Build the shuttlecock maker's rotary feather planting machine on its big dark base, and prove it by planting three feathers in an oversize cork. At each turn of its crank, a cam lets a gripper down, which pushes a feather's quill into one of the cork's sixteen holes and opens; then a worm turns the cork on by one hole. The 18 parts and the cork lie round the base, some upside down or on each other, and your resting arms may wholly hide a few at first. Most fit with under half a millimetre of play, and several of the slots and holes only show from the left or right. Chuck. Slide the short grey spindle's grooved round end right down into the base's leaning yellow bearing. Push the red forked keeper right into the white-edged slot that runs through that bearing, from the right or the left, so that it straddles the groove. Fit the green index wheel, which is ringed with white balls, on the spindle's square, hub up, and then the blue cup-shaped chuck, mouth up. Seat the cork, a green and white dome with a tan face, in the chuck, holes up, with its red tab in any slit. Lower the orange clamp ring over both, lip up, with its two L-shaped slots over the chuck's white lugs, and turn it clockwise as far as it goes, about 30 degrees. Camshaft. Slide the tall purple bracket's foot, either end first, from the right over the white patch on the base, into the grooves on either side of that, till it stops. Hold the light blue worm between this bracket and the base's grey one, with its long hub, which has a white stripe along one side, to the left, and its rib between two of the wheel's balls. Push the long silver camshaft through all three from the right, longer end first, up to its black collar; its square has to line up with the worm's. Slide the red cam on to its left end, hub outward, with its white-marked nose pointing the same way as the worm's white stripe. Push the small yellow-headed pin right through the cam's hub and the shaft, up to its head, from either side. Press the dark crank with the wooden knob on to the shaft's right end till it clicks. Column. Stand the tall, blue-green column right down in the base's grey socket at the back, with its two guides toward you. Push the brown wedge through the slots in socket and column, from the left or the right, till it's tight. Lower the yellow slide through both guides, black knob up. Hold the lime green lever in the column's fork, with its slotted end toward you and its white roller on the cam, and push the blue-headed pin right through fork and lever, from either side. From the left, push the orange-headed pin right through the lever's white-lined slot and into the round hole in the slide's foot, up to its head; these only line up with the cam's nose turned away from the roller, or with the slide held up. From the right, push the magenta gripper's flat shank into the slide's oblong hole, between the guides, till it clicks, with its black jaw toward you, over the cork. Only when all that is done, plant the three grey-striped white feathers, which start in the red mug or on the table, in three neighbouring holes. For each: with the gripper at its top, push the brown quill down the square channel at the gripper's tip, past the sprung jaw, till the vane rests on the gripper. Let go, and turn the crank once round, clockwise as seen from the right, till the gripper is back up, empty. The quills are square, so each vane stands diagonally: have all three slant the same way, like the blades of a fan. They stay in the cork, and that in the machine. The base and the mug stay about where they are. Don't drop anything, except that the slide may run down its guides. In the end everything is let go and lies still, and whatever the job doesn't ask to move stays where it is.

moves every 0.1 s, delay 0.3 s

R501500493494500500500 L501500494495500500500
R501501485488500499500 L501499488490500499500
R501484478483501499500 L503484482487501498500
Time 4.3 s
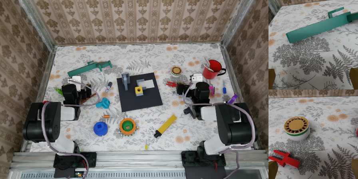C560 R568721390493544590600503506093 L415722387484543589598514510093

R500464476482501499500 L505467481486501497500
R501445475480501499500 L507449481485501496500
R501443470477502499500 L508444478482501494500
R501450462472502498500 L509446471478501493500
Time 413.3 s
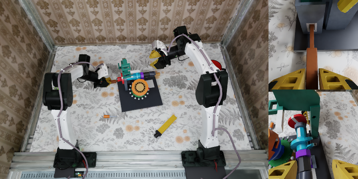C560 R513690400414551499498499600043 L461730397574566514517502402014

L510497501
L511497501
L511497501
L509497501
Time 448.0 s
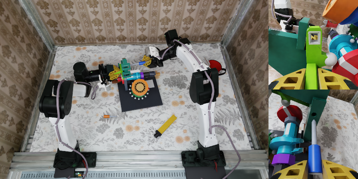C560 R505699404413548496482476595015 L477693388598498518506598481012

R493496499
R493496499
R494496499
R495497500
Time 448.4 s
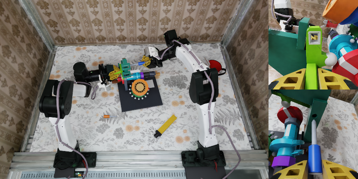C560 R504699404413548495482476595015 L477693388598498518506598481012

R496497500
R496497500
R497497500
R497498500
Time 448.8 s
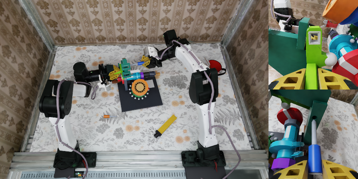C560 R503699404412548496482476595015 L477693388598498518506598481012

R498498500
hold
hold
hold
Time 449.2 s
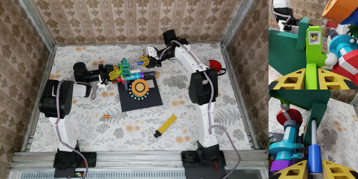C560 R502699404412548495482476595015 L477693388598498518506598481012

R498498500501500500508 L499500500500500501508
R497497500
R494497498
R492498498500499501500
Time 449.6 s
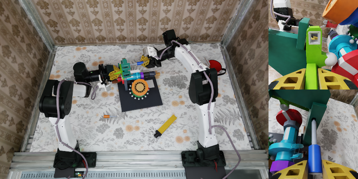C560 R502699404412548496482475595015 L477693388598498518506598481012

R494499498
R492498498
R490498497 L500498499
R487497496501498502500
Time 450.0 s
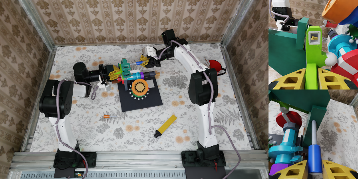C560 R501698403412548496482475595016 L477694388598498518505598481012

R486497495502498502500
R487497496501498502500
R489497496
R491497497
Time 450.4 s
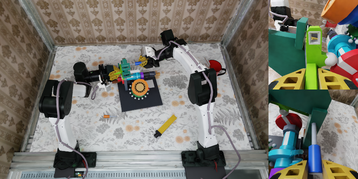C560 R499698403412548495481475595016 L476694388598499518505598480012

R490498497 L500498500
R489498496 L500498500
R490498497
R488498496
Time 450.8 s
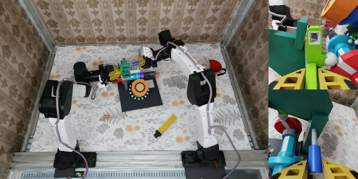C560 R497698402412547495481475595016 L476694388598499518505598480012

R486498496
R486498496
R485498496
R483498496502498501500
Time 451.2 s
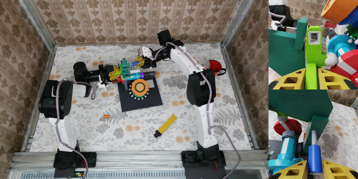C560 R496698402412547495482476595016 L476694388598499518505598480012

R484498496503498501500
R481498495503498501500
R479497495504498501500
R481497495503498501500
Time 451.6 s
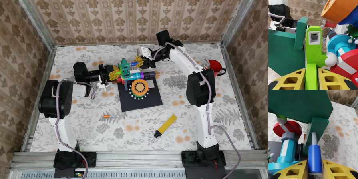C560 R495698402412547495482477596016 L476694388598499518505598480012

R484497496502498501500
R486497496
R487497496
R485496494502497502500
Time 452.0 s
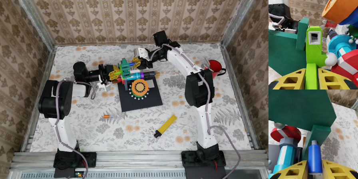C560 R491698401412547495482476595016 L476694388598499518505598480012

R483495493503496503500
R482495492503495503500
R481494490503495504500
R479493489503494504500
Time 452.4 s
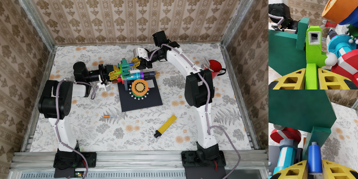C560 R490698401412547495482477596016 L476694388598499518505598480012

R478492488503493504500
R479491486502493505500
R500500500500500500500
hold
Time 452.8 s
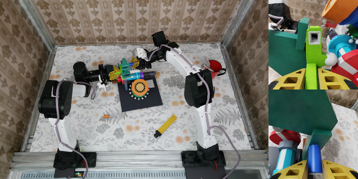C560 R489698401412547495482476595016 L476694388598499518505598480012

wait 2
R501501500 L500500499500501500514
R503503502499500500500 L499501497500501500513
R503501501499499500514 L491501495500502500507
R503499499499499501512 L483502492
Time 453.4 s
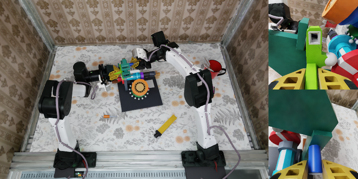C560 R489698401412547495482475595016 L476693388598499518505598480014

R511496498499498500507 L475504491
R519492497 L471504490498502500500
R529488496499499499500 L468500492498501500500
R537483497499499499500 L466498494498499500500
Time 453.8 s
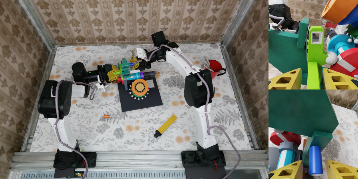C560 R489698401412547495481476595028 L474694387598498518505598481024

R543476494500499497521 L473501496494498501500
R544474488500499496521 L482504497491497501500
R538477484499498495511 L492506496489498501500
R531477474499497493508 L494512497486497500500
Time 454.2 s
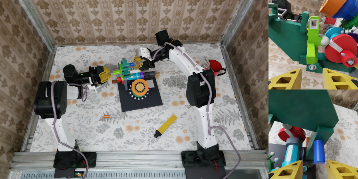C560 R495695400412547493480476595032 L463695386598499521506598479024

R527477469500496491508 L492516499484496500500
R526479464500495489505 L490516501484495500500
R521484460500494486500 L489515500483493501504
R516490457501493483500 L488515499481492502500
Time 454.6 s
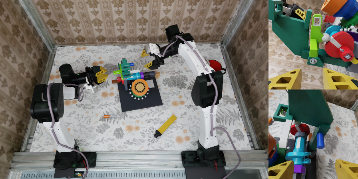C560 R505686396413549493479475595053 L460694386597500523506596472024

R513498457500493482500 L488515498481491503500
R507506455499492480500 L488519496480490503500
R502515452498492479500 L489523493478490504500
R502521457497493479500 L490524492479492503500
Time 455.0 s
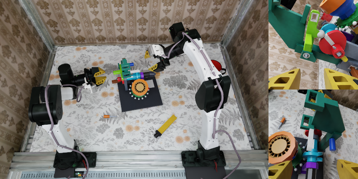C560 R509677385418557491472474592055 L458696385596504527507591460028

R502529460498493478500 L491524489479492504506
R502532463500494478500 L490525486478492505506
R503532468500495479500 L492523484479493505500
R503533471502496480500 L492523482480494505500
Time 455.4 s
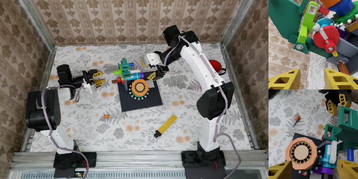C560 R506676371427567486460475588055 L455700384593512534509584447029

R503534475504497480500 L492525479479495505500
R504537475504497480500 L493525477479495505500
R505538476505497480500 L493525474478496505500
R507540478506498481500 L494524471478496505500
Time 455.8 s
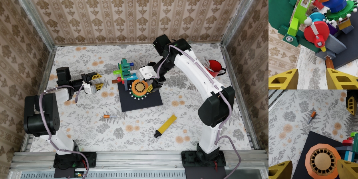C560 R504683358440578481449482584055 L454703381590521537509575435033

R509541480507499481500 L494524471479497505500
R511541482508499481500 L495524468479498505500
R513541483509499482500 L495523467478498505500
R515541485510500482500 L496522465478499505500
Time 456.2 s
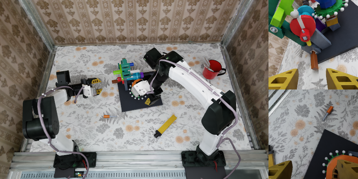C560 R503693346454586479441487580055 L452708376587532537509564423033

R518542486511500482500 L496521463478499504500
R521541487511500483500 L496522462478500504500
R523541489512500483500 L497521461478501504500
R527539490511500484500 L498520461478501504500
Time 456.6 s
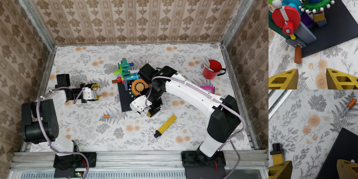C560 R505704336467593482436492577055 L451713370584542533508551414033

R529537490511500484500 L498519460479502504500
R531536489510500485500 L498518460479502503500
R525528495508500487500 L499514466482502502500
R526526497507500488500 L500513468483502502500
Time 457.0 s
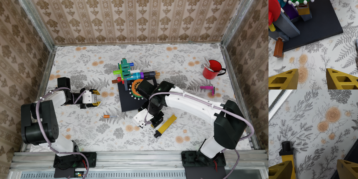C560 R511715328479597488433494574055 L450718362582551526507537407033

R526525499507500488500 L500512469483503501500
R529525497506500488500 L501512470483503501500
R527522497506499488500 L501512471484503500500
R524519500506500489500 L501511474485503500500
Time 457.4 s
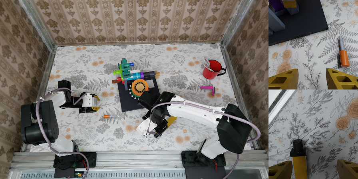C560 R517723323487599492431496572055 L449722357580557519505526403033

R518514503505500491500 L502510477487502499500
R514509505504500492500 L503512477486502498500
R511506507504500493500 L504514477485502498500
R512506506503500493500 L505515477484503498500
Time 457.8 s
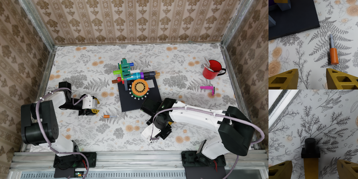C560 R522728320492600494430499572055 L449723353578560515503520402033

R512506506503500493500 L505515476484503498500
R512506505503500493500 L505514477485503498500
R511506504502500493500 L506513477485503498500
R510506502501500494500 L506511477486503498500
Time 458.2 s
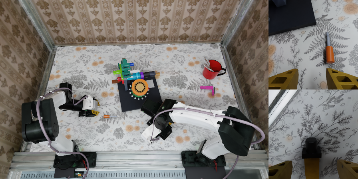C560 R522729320493600496430498571055 L449726352578562512503515401033

R508505500500500495500 L506509478487503498500
R506505499499500496500 L506507479488502498500
R505504498498500497500 L506506479488502497500
R504502498 L506505480489502497500
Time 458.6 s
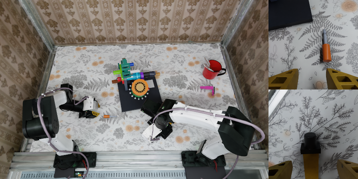C560 R524729322496600499430497572055 L448728351578562509502511401033

R503501497 L506505481489502497500
R502500497 L505504482490502497500
R501500498 L504501486492502498500
L503499491495501498500
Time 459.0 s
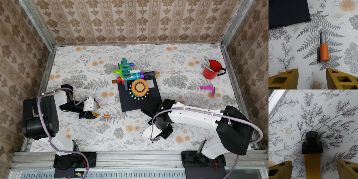C560 R525730322498600499430499572055 L449729350578563507502509400033

L502498495
L501498499
hold
hold
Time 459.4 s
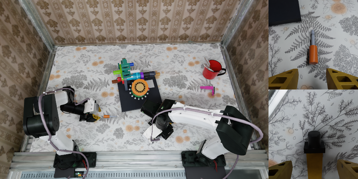C560 R525730321499600498430500572055 L450730346579562501501501400033

L501499502
L501499502
L501499502
L500499502
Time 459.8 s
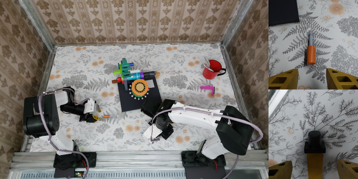C560 R526730321499600498430501572055 L450730345579562500500500400033

L500499502
L500499502
L500499502
hold
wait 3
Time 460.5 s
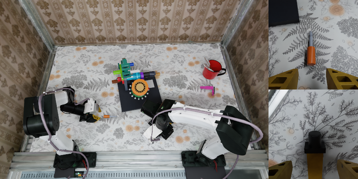C560 R525730321499600498430501571055 L450730345579561500500500400033

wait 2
R499506501 L506505504502498502500
R498512502499501501500 L511509505503497503500
R498515503 L512510503502497503500
R497515504 L509507503502497502500
R495511505501500503500 L506505507503497502500
R494509505502500504500 L506505507503498502500
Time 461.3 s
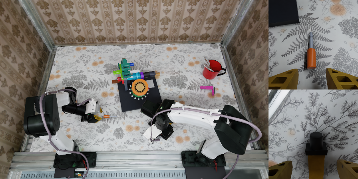C560 R526732320500600496430503571055 L452732345579561500500499400033

R494510504502500503500 L508505505503499502500
R495511503502500503500 L507506504502499502500
R495509503502500503500 L505506503
R495509503502500503500 L504506503
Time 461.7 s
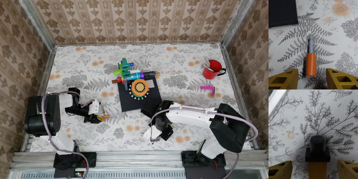C560 R526735321500600495430504571055 L455734346579562501502500400033

R495509503502500503500 L505507502
R495508503502501502500 L504506501
R496508503 L502505501
R495508503502501502500 L500504502
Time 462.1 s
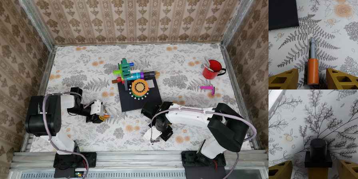C560 R526737320500600495430503571055 L457735346578562502502501400033

R496507503502501502500 L500504501
R497505503 L500504500
R496503503502501502500 L499504500
R496502503502501502500 L499503501
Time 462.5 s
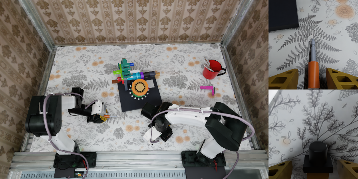C560 R526739321500600495430504571055 L458735346578562502502501400033

R497502503502501502500 L498502501
R497502503 L498502500
R497502503 L499502500
R498501502
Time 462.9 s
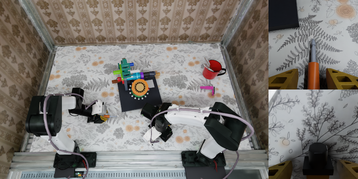C560 R526740321500600496430503571055 L458736346578562503503501400033

R499500502
hold
hold
hold
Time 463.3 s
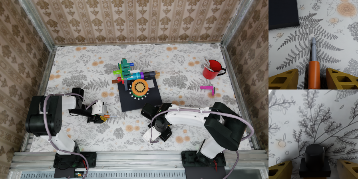C560 R525740321498600497430501571055 L458736347578563503503501400033

R500500501500501500460 L500500500501500499467
R501500500500501500460 L500500499501500499467
R500500500500500500463 L500500499500500499487
R500500500500500500467 L500500500500500500488
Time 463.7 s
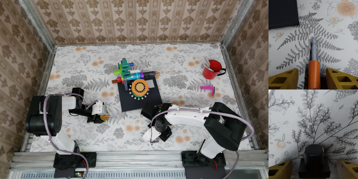C560 R525740321498600497430501572046 L458736347577563503503501400023

R500500500500500500467 L500500500500500500488
R500500500500500500467
hold
hold
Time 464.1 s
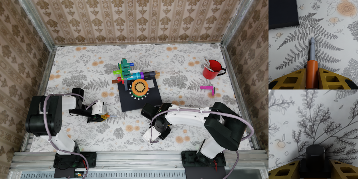C560 R525740321498600497430501572034 L458736347577563503503502400013

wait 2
R505489499500501498490 L500489499
R510478498499502496490 L499478498499500499490
R505465504503505498490 L499476501503500498490
R497453512507507501490 L500475506507500497490
R489449520511508504490 L501478511510500497490
R487454523512508505490 L501478514513500496490
R488461523512509505490 L501476516516500496490
R488464523513509505490 L501476518519500495490
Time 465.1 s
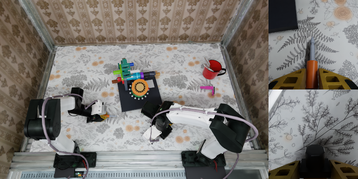C560 R525734322498600498433501575034 L458733346577563503503502400013

R485463525514509507490 L501477517520501494490
R481457530516511510490 L501479516518501494490
R478453533518512512490 L502479516518501494490
R479454532517512512490 L502479515517501495490
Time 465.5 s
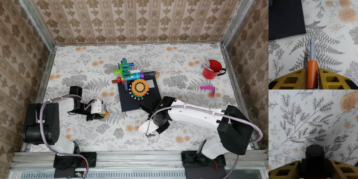C560 R521726327494600506440491580034 L458730348578562510503513401013

R478452533518513513490 L501475517521501494490
R477449535519514514490 L501472520524501494490
R478452532518512514490 L501473519523501494490
R476449533519513516490 L501470521525502494490
